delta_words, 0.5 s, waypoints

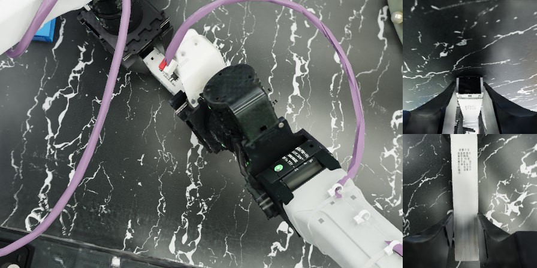R 3 737 138, -48 71 51, 72 -1 69, 29. L -72 751 212, 8 99 -10, 72 1 69, 29. Camera 767, 0 99 13, 100 0 0

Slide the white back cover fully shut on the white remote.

R tipaway 0 close 3 L right 0 tipleft 1 close 4
